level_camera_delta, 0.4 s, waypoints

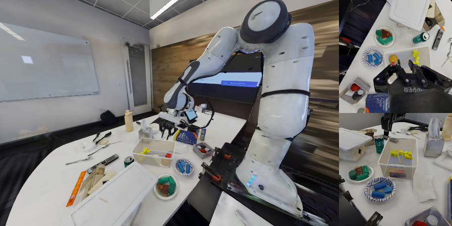R -18 396 587, -25 95 -18, -92 -18 34, 35. Camera 649, 1 34 94, 100 -3 0

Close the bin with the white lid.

R499476441528461487500
